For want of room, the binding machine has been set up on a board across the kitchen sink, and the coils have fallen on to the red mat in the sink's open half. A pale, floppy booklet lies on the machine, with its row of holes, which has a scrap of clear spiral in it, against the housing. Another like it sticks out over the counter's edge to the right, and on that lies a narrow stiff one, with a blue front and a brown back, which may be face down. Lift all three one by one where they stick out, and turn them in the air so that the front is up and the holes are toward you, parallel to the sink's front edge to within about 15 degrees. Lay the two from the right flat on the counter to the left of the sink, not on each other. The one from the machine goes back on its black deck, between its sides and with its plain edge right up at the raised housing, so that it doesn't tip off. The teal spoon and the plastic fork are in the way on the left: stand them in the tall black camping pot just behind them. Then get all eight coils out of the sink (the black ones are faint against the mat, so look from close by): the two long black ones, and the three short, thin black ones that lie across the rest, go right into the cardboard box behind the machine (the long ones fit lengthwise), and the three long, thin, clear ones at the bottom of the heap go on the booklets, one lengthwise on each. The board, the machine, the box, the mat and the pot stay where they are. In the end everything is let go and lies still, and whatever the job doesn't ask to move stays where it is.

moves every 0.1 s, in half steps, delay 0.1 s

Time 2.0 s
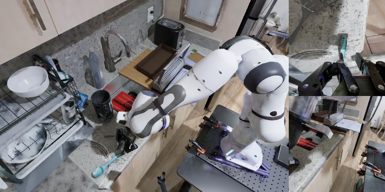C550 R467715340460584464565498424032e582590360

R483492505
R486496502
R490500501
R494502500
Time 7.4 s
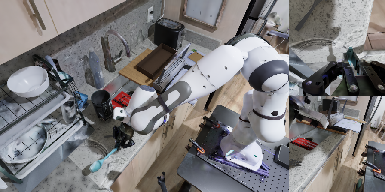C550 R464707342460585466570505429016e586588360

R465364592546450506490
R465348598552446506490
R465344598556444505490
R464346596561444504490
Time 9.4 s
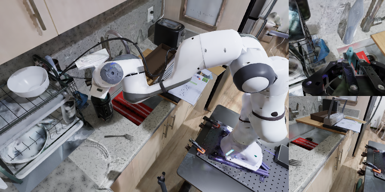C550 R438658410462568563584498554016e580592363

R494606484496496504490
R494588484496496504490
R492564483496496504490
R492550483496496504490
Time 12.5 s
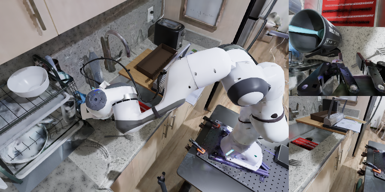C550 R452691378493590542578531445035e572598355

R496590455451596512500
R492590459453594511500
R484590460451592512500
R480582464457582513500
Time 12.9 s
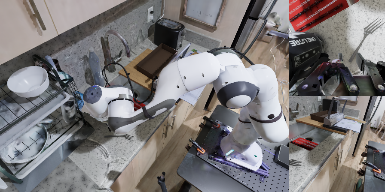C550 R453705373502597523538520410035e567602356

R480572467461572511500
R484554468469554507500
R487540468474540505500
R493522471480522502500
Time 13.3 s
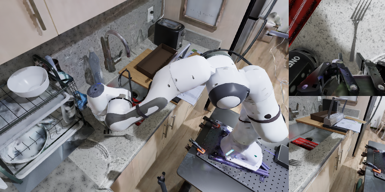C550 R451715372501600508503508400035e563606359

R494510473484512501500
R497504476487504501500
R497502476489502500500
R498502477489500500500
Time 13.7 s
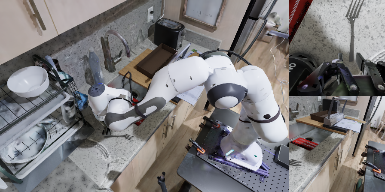C550 R451717371500600505496505400035e563607360

R498502477489500500500
R499502484492500500500
R499500490
R499500496
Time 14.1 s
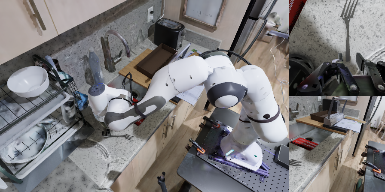C550 R451717368500600501494501400035e563607360

hold
hold
hold
hold
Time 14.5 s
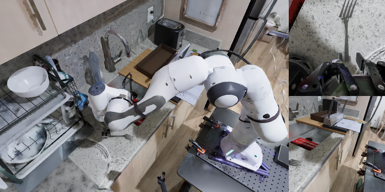C550 R450717368500600500494500400035e562607360

R500520500501496499500
R501542499501494499500
R501556499501494499500
R499562499
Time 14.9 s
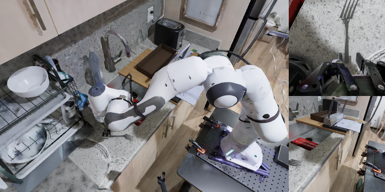C550 R451720368501600500496500400035e562608360

R497552500
R496540501
R496526501
R496516501
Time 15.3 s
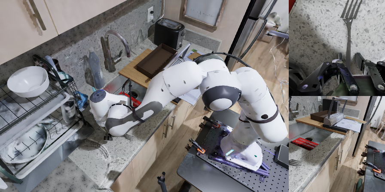C550 R451728367502600500498500400035e559611360

R496508501
R496508501
R497508500500498503466
R497508500500498503466
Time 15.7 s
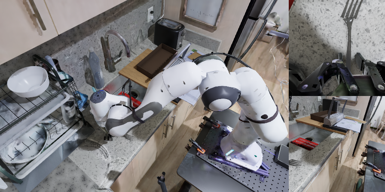C550 R451728367501600500498500400033e559612360

R499510501501498501469
R501508501501498501479
R501508501501498501488
R503508503500500500488
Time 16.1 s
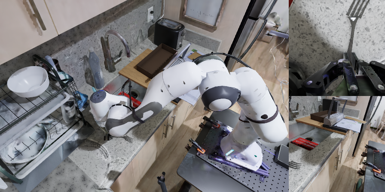C550 R450728367501600500498500400013e559612360

R503508503500500500488
R503508503
R503508503
R503508503
R503508503
R503508503
R503508503
R503508503
R503508503
R503484503
R503458503
R503424500
R503390500
R507382496
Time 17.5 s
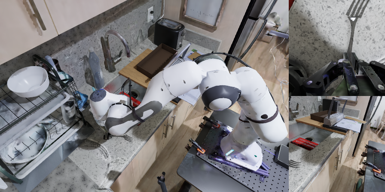C550 R450725368500600500498500400013e560611361

R511390498
R514422498
R516452499
R514472498
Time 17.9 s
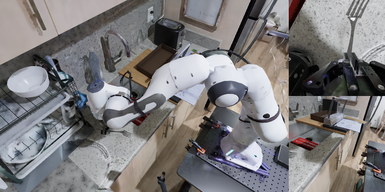C550 R449713368499600499498499400013e563607361

R514480498
R514480498
R514480498
R510480499
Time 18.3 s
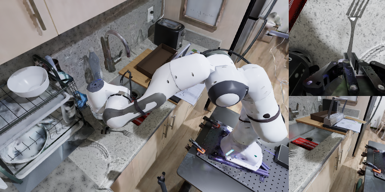C550 R450713368499600499498499400013e563606361

R507480499
R504486499
R503494500
hold
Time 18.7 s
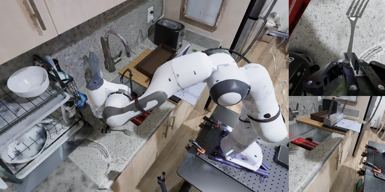C550 R451710367500600499499499400013e564605361

R500506503
R500506503
R500506503
R500506503
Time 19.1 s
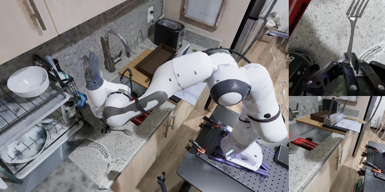C550 R451710367501600499499499400013e565605361

R500506503
R500506503
R499504501
R499504501
hold
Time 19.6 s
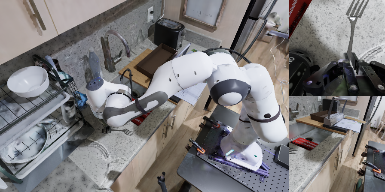C550 R451710367501600500499500400013e564605361

hold
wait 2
R496500501
R494476505495498513490
R491454511489494521490
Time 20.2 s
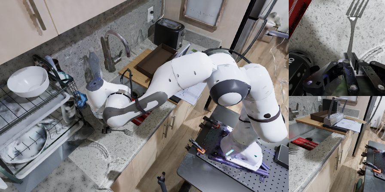C550 R451710367501600500499500400013e565605361

R491408522477488540490
R496368528465482554490
R504334537461480566490
R513316543462478574490
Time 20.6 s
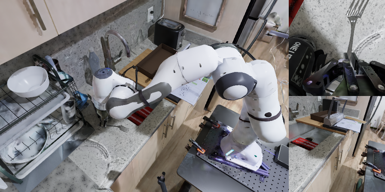C550 R444700371481598491503491400013e571599364

R515316546467478577490
R515322546473480577490
R509336551483484576490
R502344555489488576490
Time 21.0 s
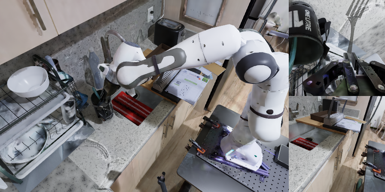C550 R442672380448580470518476404013e586589370

R495358562496492578490
R488368569501494578490
R482396577510500575490
R476420583516504576490
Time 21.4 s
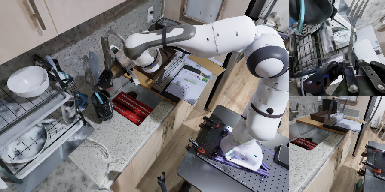C550 R440651390423553465529480406013e594585371

R475478570519506562490
R475526556518506549490
R480572532513504529490
R485598514509500519490
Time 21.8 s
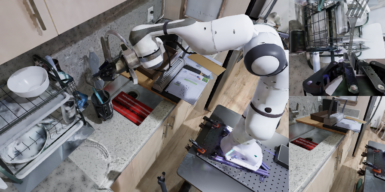C550 R437648401410531471529495404013e593586374

R490606504505500512490
R493608501504498510490
R494602503503500509490
R493590504504500510490
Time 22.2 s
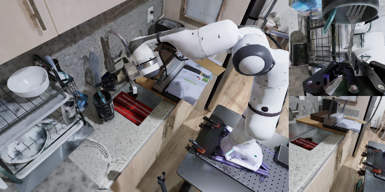C550 R436666402409530471529497404013e587590378

R494566505504500510490
R494544505504500510490
R494526508502502511490
R494516508502502511490
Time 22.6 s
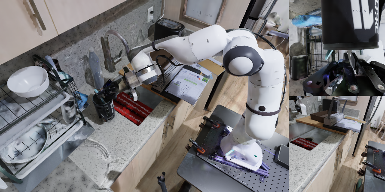C550 R436679401409530471530498405013e582594381

R494504508501502510520
R494496508503502509520
R495488510503502509520
R494484511504502510511
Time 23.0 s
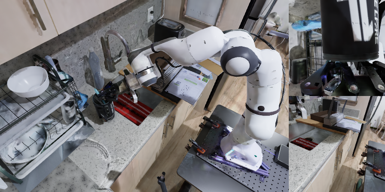C550 R436682401409530470530497405027e581595382

R494484511504502510500
R494484511504502510500
R494486508503502509500
R497490506
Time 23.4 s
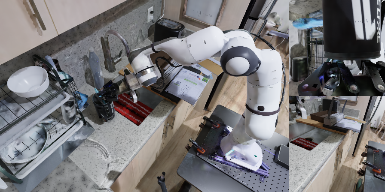C550 R436681402408528471530499405033e581595382

R496494501
hold
hold
hold
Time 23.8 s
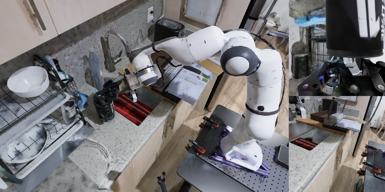C550 R436680403408526472529500404033e581595383

hold
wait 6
R520490506
R536478513
R564466519504490496518
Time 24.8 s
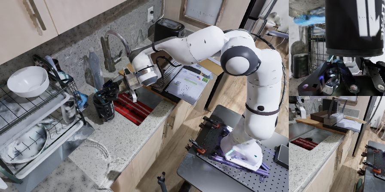C550 R436680403407526472529500404033e582595383

R590458517509478495518
R611464514516458488515
R626474512521446481505
R634488509526434475500
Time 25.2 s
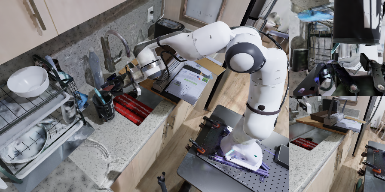C550 R444676408411528463540507409051e586592384

R637500506529428470500
R641514505534422463500
R638520508538418459500
R638530508543418455500
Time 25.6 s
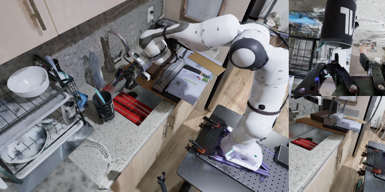C550 R463675410434546440572516433050e591591386

R637538512546418449500
R635552513549420447500
R634560515550422442500
R631568512555424441500
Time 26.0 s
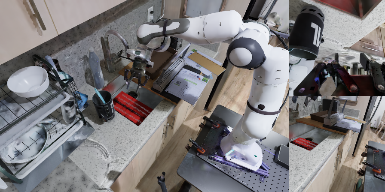C550 R484680410475571434596510474050e591591387

R633570511556424440500
R637572509559426440500
R640572509560426441500
R647572508563428441500
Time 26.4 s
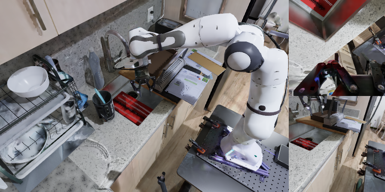C550 R502692410520588456598484514050e587592384

R655572506564430443500
R663570505566430444500
R667564506568432447500
R662554510570432454500
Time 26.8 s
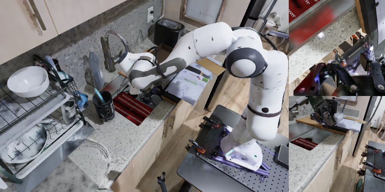C550 R522705409556583497577450540050e583592377

R657546513568432459500
R642534521562436467500
R628524529556438472500
R610512537549444479500
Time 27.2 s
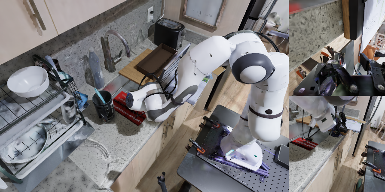C550 R543715409568561541545421543050e583591370

R597504543544448483500
R582496547539454489500
R570492549534458493500
R561494560526468498500
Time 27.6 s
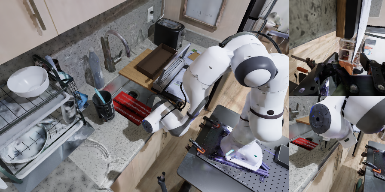C550 R557719414561541567523409535050e582591367

R558498569518476502500
R554500576511486506500
R552502580508492509500
R544500571507496510500
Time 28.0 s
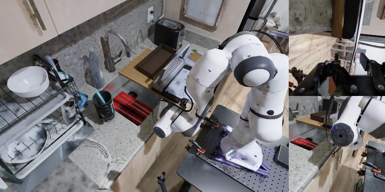C550 R565720422555534576515406531050e582591368

R537498561505496512500
R524494541505496512500
R515490525505496512500
R508488514505494509500
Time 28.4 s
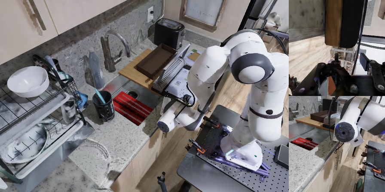C550 R570722430555534576515406531050e583591371

R504486510505494509500
R504486510505494509500
R504486510505494509500
R505488509505496509500
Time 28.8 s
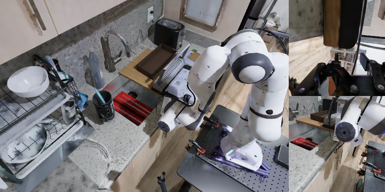C550 R570722430554534577516406530050e584590371

R505490506503498506500
R503494503
hold
hold
